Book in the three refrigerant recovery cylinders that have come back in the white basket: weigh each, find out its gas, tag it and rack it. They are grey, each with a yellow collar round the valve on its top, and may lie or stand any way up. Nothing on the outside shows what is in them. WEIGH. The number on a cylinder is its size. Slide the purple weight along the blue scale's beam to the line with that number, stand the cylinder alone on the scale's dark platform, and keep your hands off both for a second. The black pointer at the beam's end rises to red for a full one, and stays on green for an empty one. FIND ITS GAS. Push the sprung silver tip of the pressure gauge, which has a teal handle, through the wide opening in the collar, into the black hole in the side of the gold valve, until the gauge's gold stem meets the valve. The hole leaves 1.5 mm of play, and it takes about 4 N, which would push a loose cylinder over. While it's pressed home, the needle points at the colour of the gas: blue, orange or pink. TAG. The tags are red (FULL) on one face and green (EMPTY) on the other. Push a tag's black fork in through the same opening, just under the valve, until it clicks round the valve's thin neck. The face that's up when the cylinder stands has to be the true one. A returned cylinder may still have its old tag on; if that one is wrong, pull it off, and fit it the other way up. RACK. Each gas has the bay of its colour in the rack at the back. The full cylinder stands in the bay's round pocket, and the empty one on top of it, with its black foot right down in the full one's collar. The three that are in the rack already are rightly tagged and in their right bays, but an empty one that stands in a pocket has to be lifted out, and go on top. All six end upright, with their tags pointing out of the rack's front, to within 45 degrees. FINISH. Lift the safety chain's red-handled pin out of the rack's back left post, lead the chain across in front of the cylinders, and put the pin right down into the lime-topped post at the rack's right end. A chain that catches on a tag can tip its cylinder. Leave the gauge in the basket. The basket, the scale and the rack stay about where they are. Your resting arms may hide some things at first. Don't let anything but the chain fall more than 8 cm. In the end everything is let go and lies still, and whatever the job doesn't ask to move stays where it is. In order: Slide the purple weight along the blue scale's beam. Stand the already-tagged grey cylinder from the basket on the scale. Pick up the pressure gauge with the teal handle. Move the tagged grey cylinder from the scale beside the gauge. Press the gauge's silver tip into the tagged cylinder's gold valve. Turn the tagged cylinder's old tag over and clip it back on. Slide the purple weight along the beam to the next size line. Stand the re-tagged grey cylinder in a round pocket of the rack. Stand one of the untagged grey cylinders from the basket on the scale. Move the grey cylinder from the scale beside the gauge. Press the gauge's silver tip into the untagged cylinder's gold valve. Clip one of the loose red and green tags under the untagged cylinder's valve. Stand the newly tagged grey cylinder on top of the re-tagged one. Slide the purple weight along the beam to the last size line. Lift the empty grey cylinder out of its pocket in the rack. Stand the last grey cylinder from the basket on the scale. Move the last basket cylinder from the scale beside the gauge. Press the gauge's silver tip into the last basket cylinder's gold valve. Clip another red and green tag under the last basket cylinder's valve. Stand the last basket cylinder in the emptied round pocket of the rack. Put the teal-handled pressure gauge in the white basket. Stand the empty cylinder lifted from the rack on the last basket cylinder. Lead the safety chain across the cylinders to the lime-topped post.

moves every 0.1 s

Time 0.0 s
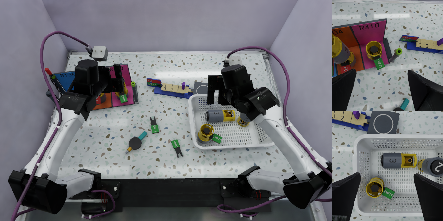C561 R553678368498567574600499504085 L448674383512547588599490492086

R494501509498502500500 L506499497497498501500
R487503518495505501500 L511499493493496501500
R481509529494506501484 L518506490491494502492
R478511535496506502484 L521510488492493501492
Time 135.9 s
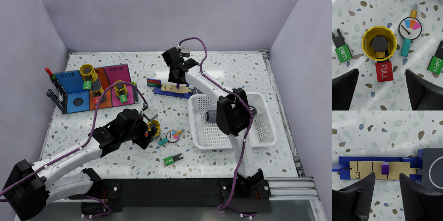C561 R517717416512575565598500482038 L480717346552567554571501430079

R498504505
R499500503
R500498502
R500497501
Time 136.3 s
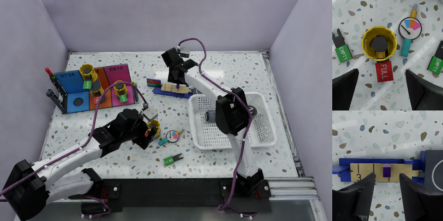C561 R516718417511575565598501482038 L480717346552567554571501430079

R501498500
R501498500
R501498500
R501498500
R501498500
R501498500
R501498500
R501498500
R498508499 L505505507501499500500
R494518499500499499500 L510511515
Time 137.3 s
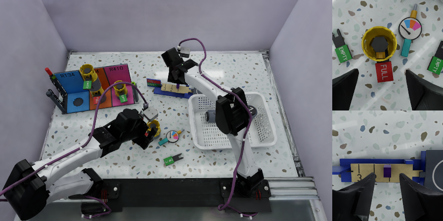C561 R516719417511575566598502481038 L481718347552567553571501430079

R494525499 L516515520
R495531498 L518516524
R496530498499499499493 L519509524503498498500
R496524499500499499493 L519503524505498497500
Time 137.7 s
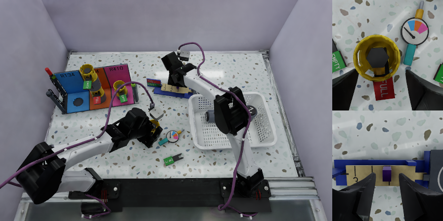C561 R516724417512575565598501481037 L484726350549571551571501430079

R495515499500499499490 L517496522505498496496
R495510499501499500495 L516491521506498495500
R496508499500499499492 L512487517506498495492
R497509498500499499495 L509487513505499496494
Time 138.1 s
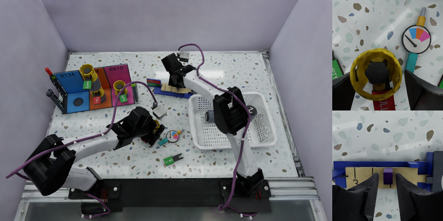C561 R516726417511574566598502481025 L487729353550570551571501430073

R497508497 L507487510504499497500
R497508497 L506488509504499498500
R498508497 L505489509503498498500
R498506497 L504490509503498498500
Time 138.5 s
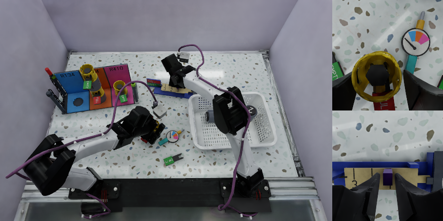C561 R516727418512574566598502481023 L487728354551569552571501430071

R498504497499499499485 L503491508503498498495
R498502498499499500485 L502495505502499499495
R498500498500499500489 L501498502
R498500499500499500495
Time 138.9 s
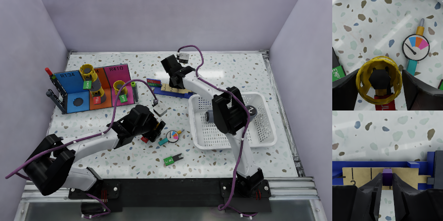C561 R516728417512574566598501481014 L489726356551566554572502430067

R498500499500499500495
R498500499499499501495
R491500500 L500501499500500500475
R483500502 L500501499499500500475
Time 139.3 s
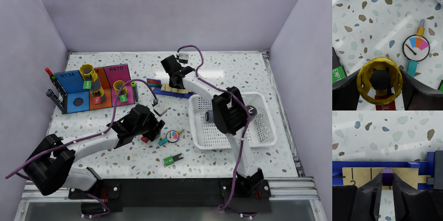C561 R516728417512574566598500481014 L489726356551566555572502430058

R476499503 L499501499500500500482
R471499504 L499501500500500500487
R480499503 L500489491499498500487
R489499501 L499477483499496500487
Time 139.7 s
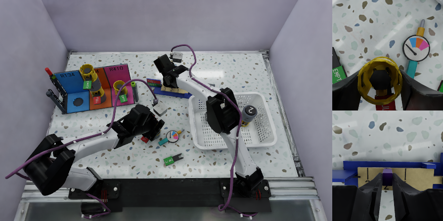C561 R509728418512574566598500482014 L489726356551566555572502431056

R496500499 L495465476499493500490
R498499499 L493454472501491499490
R498500499 L495458483502492497490
R498499499 L489459485502490497490
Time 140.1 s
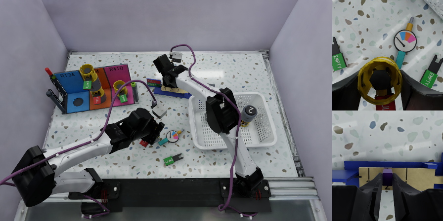C561 R508728419512574566598500482014 L488716348548567557576501435056

R498499499 L483464484501488499490
R498500499 L483471483500489500490
L479465482501488499490
L474463484502486498490
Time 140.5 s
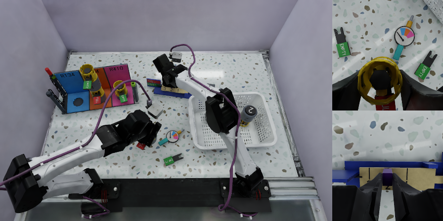C561 R508728419512574566598500482014 L484708343542568560581501442056

L474469487502488499490
L467472488502487499490
L460475490502485500490
L456477491501485501490
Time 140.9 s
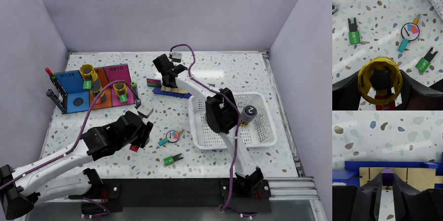C561 R508728419512574566598500482014 L476702339536567565587501451056

L451479495502484500490
L448481500502484500490
L445486503502483501490
L457490503501487501490
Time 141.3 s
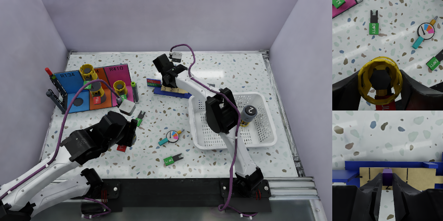C561 R508728419512574566598500482014 L462697339526566570594500465056

L460492504501489502490
L460493506501491501490
L455493509502491501490
L468493505503496501490
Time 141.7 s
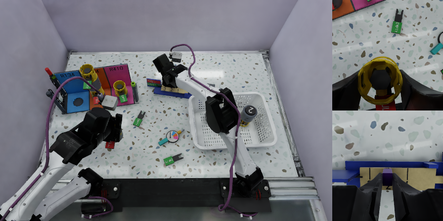C561 R508728419512574566598501482014 L448696342513566574599500483056

L473496506502499501490
L474501509501500502490
L469503513500498501490
L465504518502497501490
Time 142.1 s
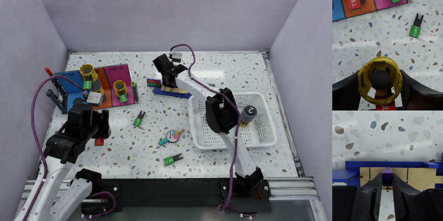C561 R508728419512574566598501482014 L436696344504567574600501494056

L470505521502500501490
L472506526503501500490
L484505522503504501490
L484505525504504500490
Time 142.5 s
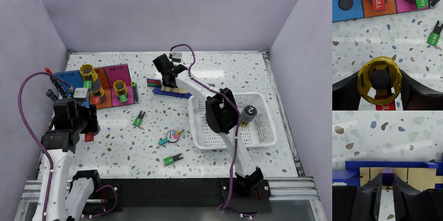C561 R508728419512574566598501482014 L425698350497569572600501503056

L481504527505502501490
L474504531506500500490
L478502526506499501490
L480503529506500501490
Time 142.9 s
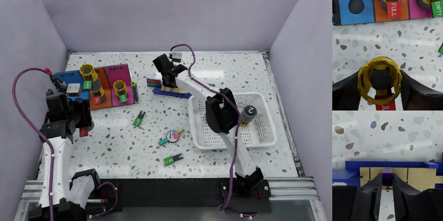C561 R508728419512574566598501482014 L416701356493570571600501509056

L480502531507500501490
L474504537506498501490
L478502530506498501490
L479498533507498502490
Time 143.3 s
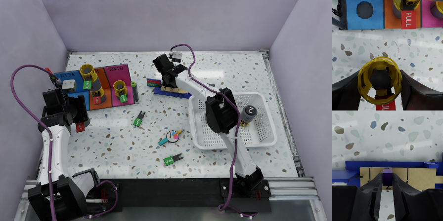C561 R508728419512574566598501482014 L409706363490571569599500514056

L478493537509497503490
L472494543509495503490
L476491537509496503490
L475488539510494503490
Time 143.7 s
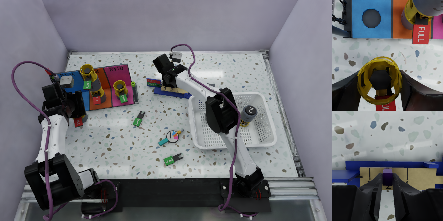C561 R508728419512574566598501482014 L404711370487572568598500518056

L474486542511492503490
L471488548510490503490
L475489540509491503490
L477491539509490503490
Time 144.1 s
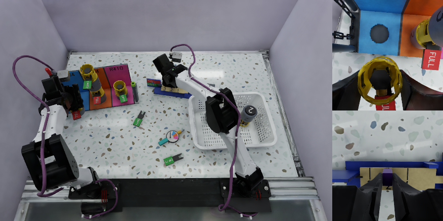C561 R508728419512574566598501482014 L398714380482572567597501525056

L478490540509489503490
L479489542509490503490
L483491543509490503490
L489491538509492503490
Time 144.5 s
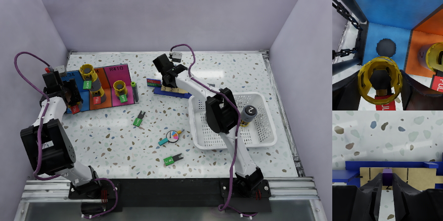C561 R508728419512574566598501482014 L392717389475571566594501535056

L494488532509494503490
L496487530509494503490
L496486527508494503490
L495486526508495503490
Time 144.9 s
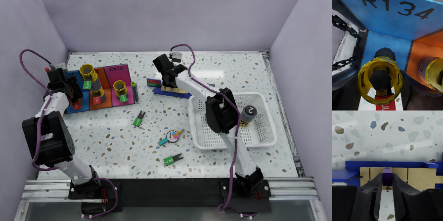C561 R508728419512574566598501482014 L391719394471570565592501540056

L496485523508496502490
L497487518508498502490
L498489514507498502490
L499490513507499503490
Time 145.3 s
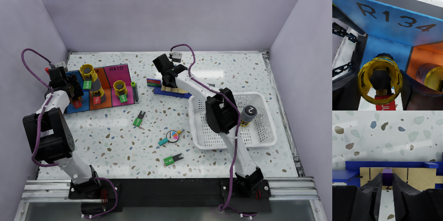C561 R508728419512574566598501482014 L391720396469570565591501542056

L499493512507500503490
L500495511506500502490
L500495509506500502490
L501495507505500502490
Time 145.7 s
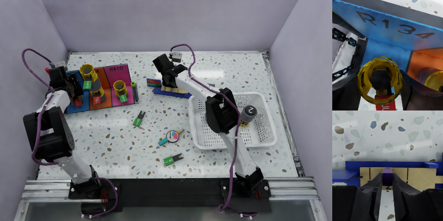C561 R508728419512574566598501482014 L390720398468568566590501543056

L501495505504500502490
L502495504504500502490
L502496504503500501490
L502496504503501501490
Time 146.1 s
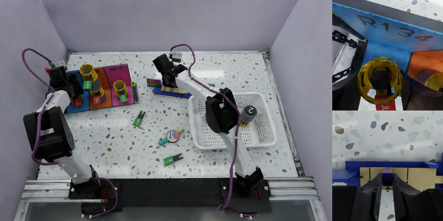C561 R508728419512574566598501482014 L390720399468567567590501543056

L502496503503501501490
L502497502
L501498500
L501497500
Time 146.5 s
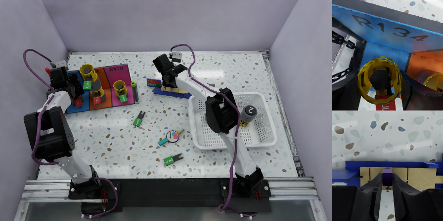C561 R508728419512574566598501482014 L391720399468566568591501542056

L500496500
L499496500
L500496500
L500496499
L500496499
L500497499
L500497499
